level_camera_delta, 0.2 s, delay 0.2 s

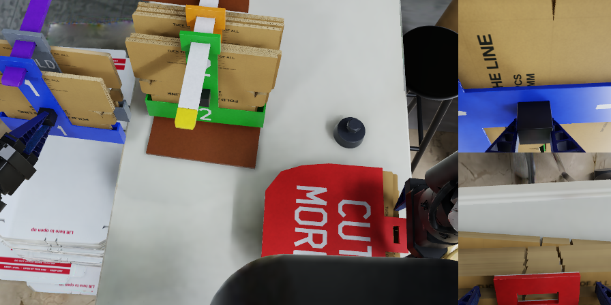R 308 818 153, 0 100 0, -10 0 -99, 95. L -334 753 352, 48 4 88, 1 -100 4, 26. Camera 891, 0 93 36, 100 0 0

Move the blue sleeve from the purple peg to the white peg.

R500500500500500500501 L498498489501500499481
